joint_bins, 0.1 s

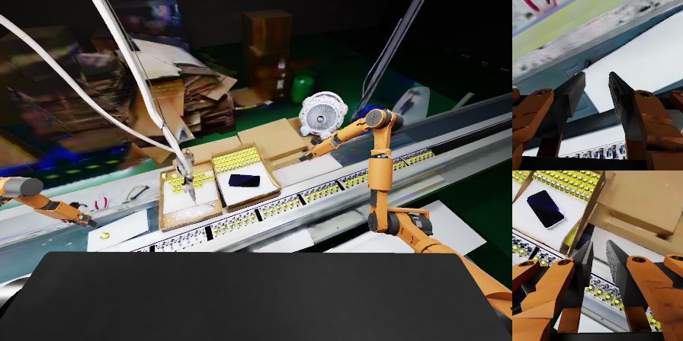R joints 142 -82 -90 -77 31 108 -40, 584 -219 339, 32 38 -87, 76 -65 0, 18. L joints -77 -32 89 -94 -57 79 -1, 339 735 163, 3 0 -100, -3 -100 0, 32. Torso joints 22. Base. Camera 55 -2 921, 61 0 -79, 0 -100 1

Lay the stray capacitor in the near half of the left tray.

128 128 128 128 128 128 128 65 123 129 134 134 126 126 113 110 128 128 128 128
